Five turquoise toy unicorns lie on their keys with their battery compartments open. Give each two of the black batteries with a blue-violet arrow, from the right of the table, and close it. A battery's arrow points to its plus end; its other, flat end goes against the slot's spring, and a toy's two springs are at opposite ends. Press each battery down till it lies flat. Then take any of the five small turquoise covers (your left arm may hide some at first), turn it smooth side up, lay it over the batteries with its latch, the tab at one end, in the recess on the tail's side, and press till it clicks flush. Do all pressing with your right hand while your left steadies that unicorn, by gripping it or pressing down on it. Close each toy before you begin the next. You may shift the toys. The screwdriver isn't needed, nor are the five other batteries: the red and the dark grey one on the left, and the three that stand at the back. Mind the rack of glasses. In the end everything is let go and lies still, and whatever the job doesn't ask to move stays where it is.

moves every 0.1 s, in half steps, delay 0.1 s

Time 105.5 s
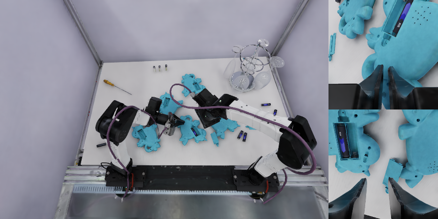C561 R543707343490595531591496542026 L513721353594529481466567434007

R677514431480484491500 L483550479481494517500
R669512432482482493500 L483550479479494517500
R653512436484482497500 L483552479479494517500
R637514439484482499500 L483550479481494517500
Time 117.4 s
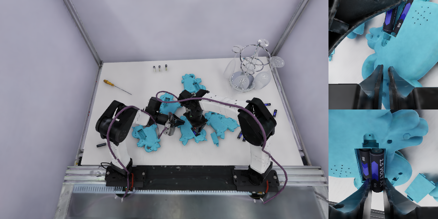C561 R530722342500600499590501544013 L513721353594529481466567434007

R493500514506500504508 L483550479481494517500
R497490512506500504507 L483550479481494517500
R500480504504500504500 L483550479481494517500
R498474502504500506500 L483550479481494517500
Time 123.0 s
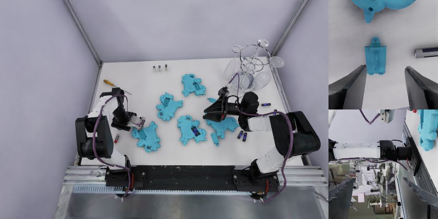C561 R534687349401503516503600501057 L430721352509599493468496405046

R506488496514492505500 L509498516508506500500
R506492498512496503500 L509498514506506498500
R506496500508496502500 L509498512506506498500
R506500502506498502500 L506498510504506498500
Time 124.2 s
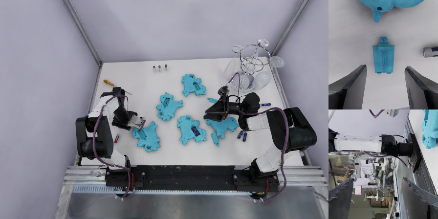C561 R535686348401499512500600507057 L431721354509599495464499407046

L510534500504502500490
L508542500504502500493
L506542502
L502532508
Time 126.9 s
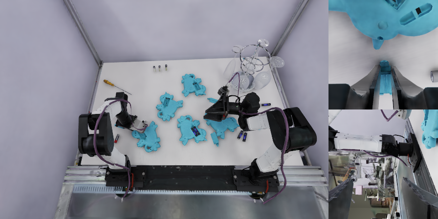C561 R535686348401499512500600506057 L432730353509599496464500407013

L514394507513458487490
L537380516527426473490
L555376513530402458490
L585386512527392441490
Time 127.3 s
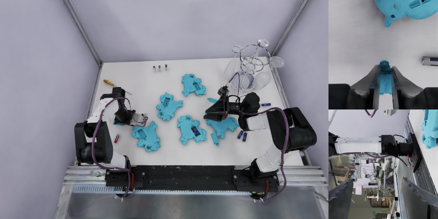C561 R535686348401499512500600506057 L434717354516599506484508402013

L607394517525392429490
L629410524518400417490
L640422529514406407490
L644432529503416400490
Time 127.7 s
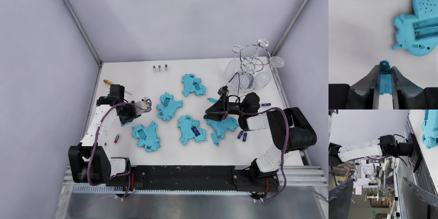C561 R535686348401499512500600506057 L448704354535589529535516408013

L645436525495424392490
L646426529487438389490
L648418531482448385490
L646408531476460385490
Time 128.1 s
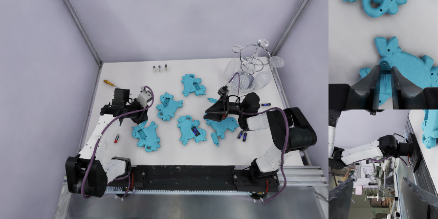C561 R535686348401499512500600506057 L468699354558570542568487427013

L645404527472472385490
L641400523467484389490
L637400519463496392490
L629408516457506402490
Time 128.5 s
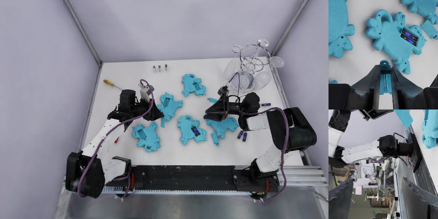C561 R535686348401499512500600506057 L488693355579545541561441447013

L621408510455514408490
L614412506454522416490
L610418503452526422490
L600434501455528436490
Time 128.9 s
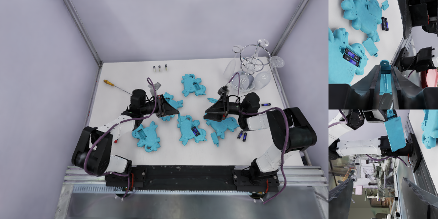C561 R535686348401499512500600506057 L506691355594522527530409472013

L592444504459528446490
L578446508480522459490
L569448515497516470490
L543446512511508477490
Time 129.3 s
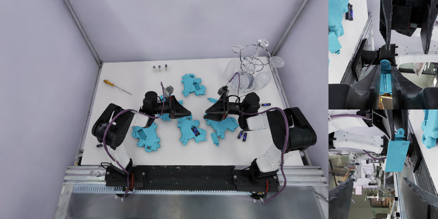C561 R535686348401499512500600506057 L520693354599510511510400500013

L525446513517504483490
L511452513519500485490
L507458516517498487490
L507462514517498489490
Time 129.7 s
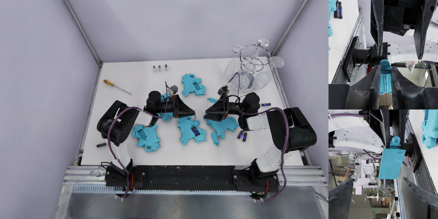C561 R535686348401499512500600506057 L524691354600506508506400502013

L507464514517498489490
L505468514516498491490
L502478510512498493490
L502490506506498498490
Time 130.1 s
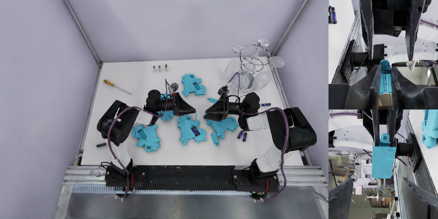C561 R535686348401499512500600506057 L524687355600501508502400496013

hold
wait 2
R478502499496498500500
R456504500492496500500
R446504501492496500500
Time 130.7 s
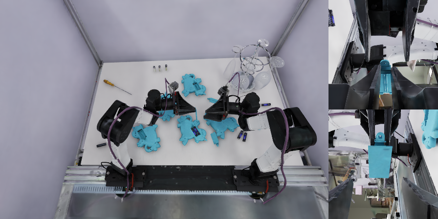C561 R534686348401499511500600507057 L524686355600500508501400494013

R444508503490498500500
R458512506488504501500
R466512510488506499500
R476510509490506498500
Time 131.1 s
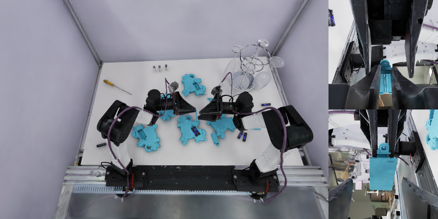C561 R528686347400499508499600507057 L524686355600501508501400494013

R482508509492504500500
R488508509492504500500
R490508506492504500500
R492506504494504500500
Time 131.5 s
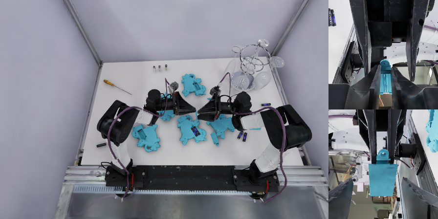C561 R526686348400499509499600505057 L524687356600501508502400494013

R492506504
R492506502
R494504500
hold
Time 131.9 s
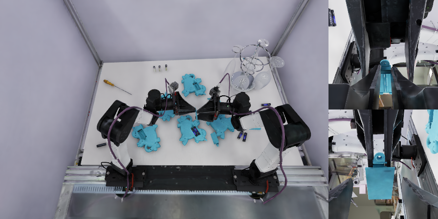C561 R525687348401499510500600502057 L524687356600501508502400494013

hold
hold
hold
hold
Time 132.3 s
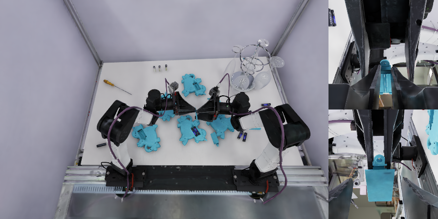C561 R525687349401499511499600502057 L524687356600501508502400494013

hold
R502500498500498500460
R502500498500498500460
R502500498500498500460
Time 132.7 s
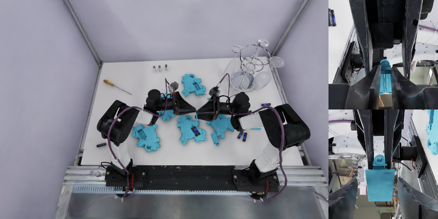C561 R525687349401499511499600503037 L524687356600501508501400494013

R502500498500498500473
R502500498500498500473
R502500498500498500473
hold
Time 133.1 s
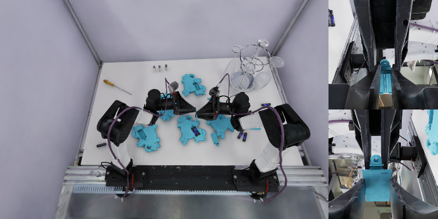C561 R525687349401499511499600503028 L524686356600501508501400494013

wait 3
L500502498500500500516
L500502498500500500516
L500502500500500500515
hold
hold
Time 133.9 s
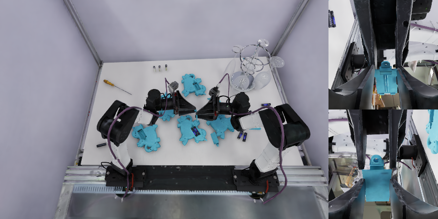C561 R525687348401499510499600502028 L524686356600501509501400493028

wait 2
R514508503498506496490 L480508501508494504500
R530518503496508490490 L460514502518488507500
R532534500491516480490 L448536495539472522500
R530546495489522471490 L443548489560456535500
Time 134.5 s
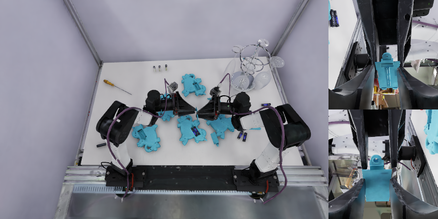C561 R527687350401501512501600502028 L523688355599502510503401490028

R519562483488524459490 L453560478577450552481
R513576483487524449490 L463574474585448568481
R511592481487522437490 L474586469588454582487
R509598478486518427490 L473598471589456592500
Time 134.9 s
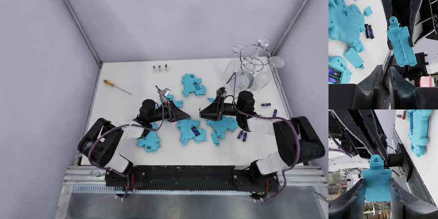C561 R530690350404515523515599500028 L517692348594513533527413458008

R509596476492510414490 L471600481591458596500
R515590477499502404490 L469598487593462598500
R521590475505490388490 L472590495585470592500
R531592470506478376490 L474578501576476584500
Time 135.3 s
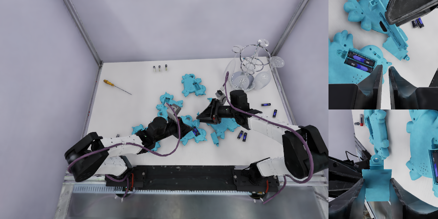C561 R529700349416547528548588498028 L520702338582527551558455432008

R535592470508462367490 L474576507553482563500
R543598470505450362490 L478578505532488546500
R543594470503442366490 L481550511517490525500
R541580472504436374490 L487524513510492510500
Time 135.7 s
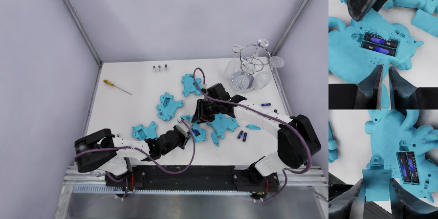C561 R525708348448583521585550515028 L519714335570538561568493427008

R531560478503444402490 L492502510508494500500
R521546487502454426490 L496498508506496498500
R529526489502470452490 L496502504
R534512490500482468490 L494506502
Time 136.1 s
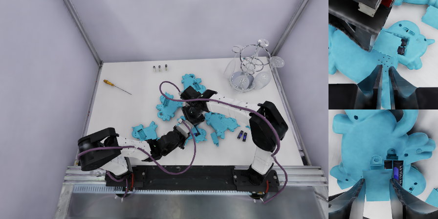C561 R522718347480597513591513539028 L518715336567537564570498428008

R535500488501490478490 L494506502
R528498491499494482490 L496504500
R524496491499494486490 L500502502
R520496491499494486490
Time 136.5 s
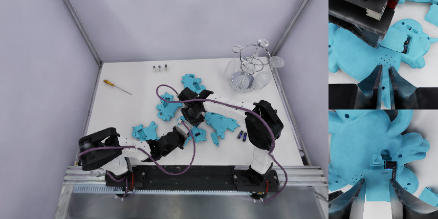C561 R524719347487598513590507542028 L517715337567537565570498429008

R518498491499494488490
R512498491500496492490
R506500494
hold
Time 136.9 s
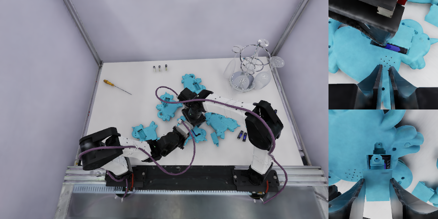C561 R526718346491599513589502545028 L517716337567537565570498429008

hold
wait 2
R498508500498500500490 L498512496498500504500
R500514498 L494526492496500508500
R500520496496500496490 L492534492494500510500
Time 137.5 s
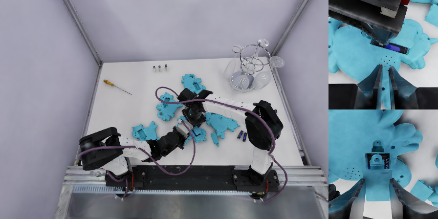C561 R526718346492599513589501545028 L517716337567537565570499429008

R502528496494500496490 L490538492495500512500
R504532494492500494490 L479548489493500518500
R504532494492500494490 L469560483489502525500
R504528494494500494490 L457572478487502531500
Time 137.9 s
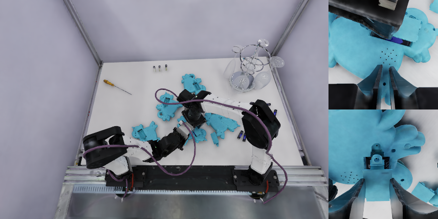C561 R527721345495599510589500545028 L516720336565542564570501429008

R504528494494500496490 L447580475486502535500
R502524498 L449580474486502535500
R500524498 L449578474486502535500
R502522496 L449578474486502535500
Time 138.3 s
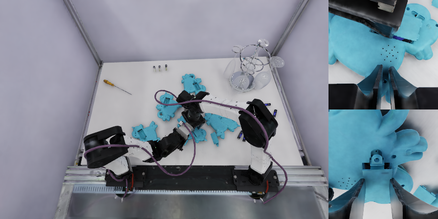C561 R527723345496599510589499545028 L516721336564542564570501429008

R504520496 L449578474484502535500
R504520494 L449578474484502535500
R504520494 L449578474484504535500
R504518494 L449578474484502535500
R504518494 L449578474484504535500
R504518496 L449578472484504535500
R504518496 L449576472484504535500
R504518496 L451574472486502535500
R502508496498500500514 L451574474486502535500
R500500498500502502510 L449574476486502535500
R496484502502502506509 L451574474486502533500
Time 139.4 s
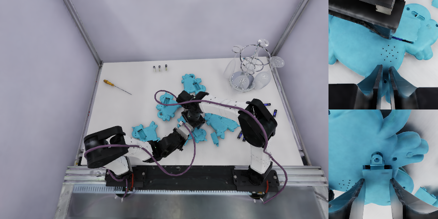C561 R526724345496599509589499545033 L516721336564542564570501429008

R494466506506502510500 L451574474486502533500
R492458508506502510500 L451574474486502533500
R492450510506504510500 L451574474486502535500
R492452510506504510500 L451574474486502535500
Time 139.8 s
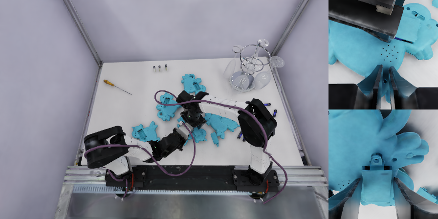C561 R526724345496599509589499545037 L516721336564542564570501429008

R492454510506504510500 L451574474486504535500
R494460508504504510500 L451574474484504533500
R494462506504504508500 L451574474484504533500
R494462508504504510500 L451572476486502533500
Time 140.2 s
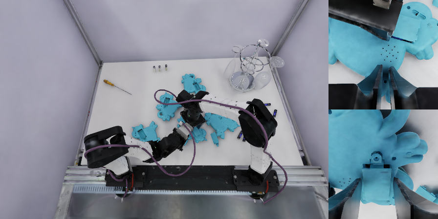C561 R526723346496599510589500545037 L516721336564542564570501429008

R494468506504502508473 L453574474486504533500
R496482504502502506473 L453574474486504533500
R500506498496502500480 L451572476486502533500
R504526494492502494500 L453572474486504535500
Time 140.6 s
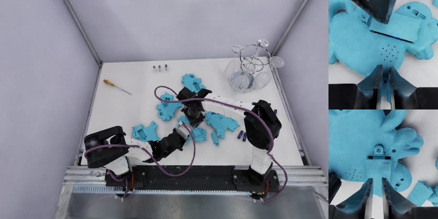C561 R525718347492599513589502545011 L515721336564542564570501429008

R506536492490502492500 L451574474486504535500
R506544492490502490500 L451574476486502535500
R508554492487502489500 L451574476486502535500
R510560490485502487500 L451572476486502535500
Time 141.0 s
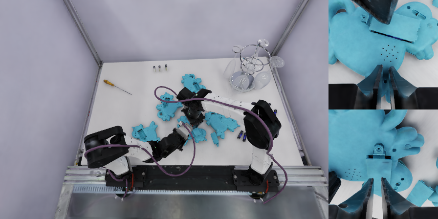C561 R525718346493599511589501545010 L515721336564542564570501429008

R511566489485502487500 L451572476484502535500
R513568487487502487500 L451574476484504535500
R517572487487502487500 L451574476484504535500
R519578485487502485500 L451574474484504535500
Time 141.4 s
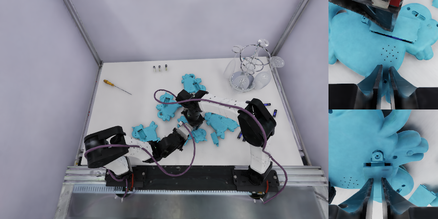C561 R526723345496600508589500545010 L516721336564541564570501429008

R519576485489502485500 L453574472484504535500
R517572485489502487500 L453574472484504535500
R517570485489502487500 L451574472484504535500
R519564485489502487500 L451574474484502535500
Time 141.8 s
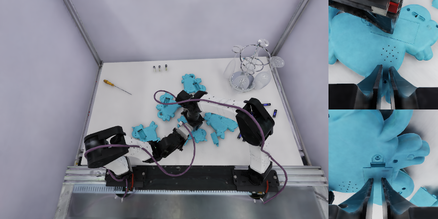C561 R526724345497600507589499545010 L516721336564541564570501429009

R517564485491502486500 L451574474484504535500
R517564485491502486500 L451574474484504535500
R519564485491502486500 L451574474484502535500
R519564487489502487500 L453574472484504535500
R516538491494502490500 L465546480489502527500
R510512494496502494500 L477518489493502516500
R504486496498502498500 L490490494496500508500
R498462500500502502500 L506464502500500498500
R508442496500508502500 L500474494490502510500
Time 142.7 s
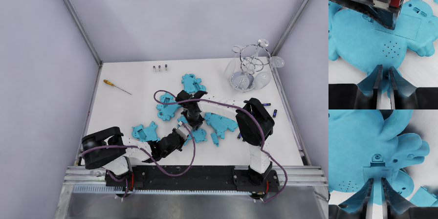C561 R526724345498600507589499545010 L514721335563544564570502429009

R520426491498514500500 L496480490481502521500
R560434489496534498500 L493480486471502529500
R596450489492552498500 L489488483464502536500
R643478485488570497513 L477496479454498544540
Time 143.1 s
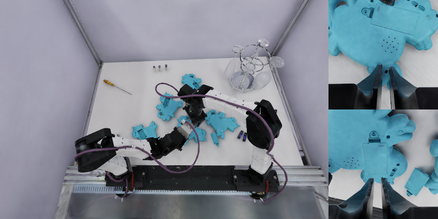C561 R529712346495599510592501538010 L514719334559554560569505427009

R675502475484580495513 L467500478446494551540
R687518467482582495510 L463502474439490555540
R681522467482580497500 L458506468431486559514
R675528473484580499500 L456506466425480562510
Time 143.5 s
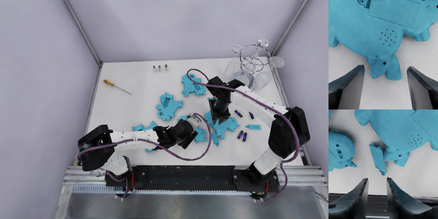C561 R556707346498600508600502499022 L514717333544577547569504428055

R671532478486580501500 L456502462421476562500
R643558481488572503500 L462496468425472558500
R615580484490564502500 L466492470427470556500
R563592481490542502500 L479492483442474543500
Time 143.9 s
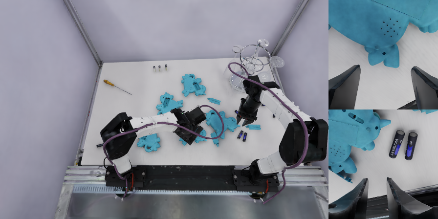C561 R584710344501600505590502456022 L513719333517596521575501434061

R525592483490526502500 L492492492456476532500
R501572488490512502500 L490488490471484519500
R496554492492506502500 L487482489483488511500
R496538496492504502500 L485478487488492507500
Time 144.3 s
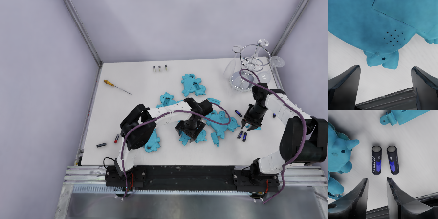C561 R590718342501600502583501444022 L513721333501600504581501441061

R498532492492504502500 L490476490492492502500
R497532488490504502500 L494476496494494500500
R497532486490502502500 L498478498496494500500
R497528486492502500500 L498480500498494500500
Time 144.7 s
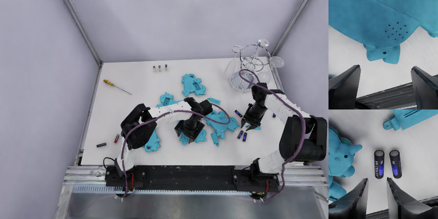C561 R589720343500600503582501443022 L512721332499600501581501442061

R498518490 L500484500
R500506498 L498490498
L498494500
L500496502
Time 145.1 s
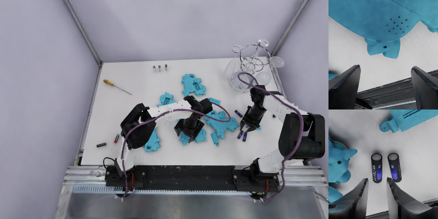C561 R589722342500600500582500443022 L512719332498600499583501444061

L502496502
L502496502
L502496502
L502496502
L502496502
L502498502
hold
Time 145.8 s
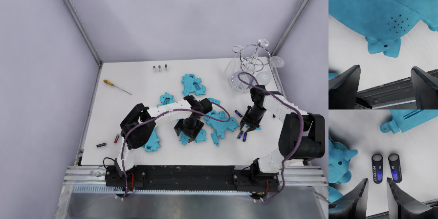C561 R589722342500600500582500442022 L512719332498600499583501444061

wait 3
L498512498
L496522498502502500500
L496536498
L494548496
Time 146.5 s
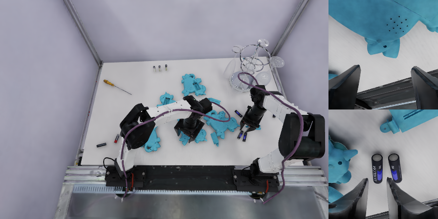C561 R589722342500600500582500442022 L512719332499600500583501444061

L496558498
L498568500
L498558500
L498546498
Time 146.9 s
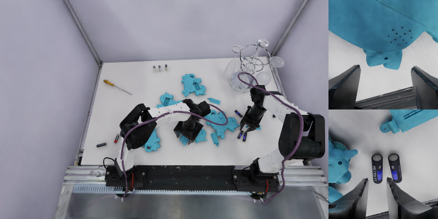C561 R589722342500600500582500442022 L511724332501600501583500444061

L498534498
L494532496496502506500
L490532494494502508500
L488532493494502508500
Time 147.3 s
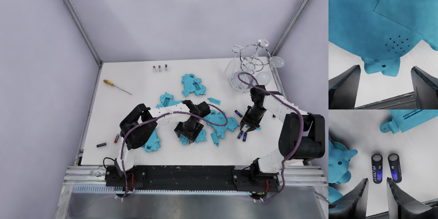C561 R589722342500600500582500442022 L513726332503600502583499444061

L488528493496502508500
L490518494
L498506498
hold
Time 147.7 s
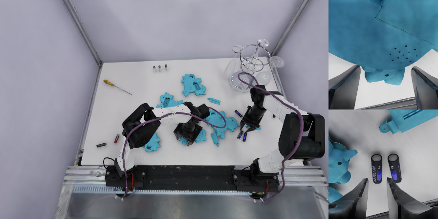C561 R589722342500600500582500442022 L511729331499600500583501444061

hold
hold
hold
L500498500500500500460
L500498500500500500460
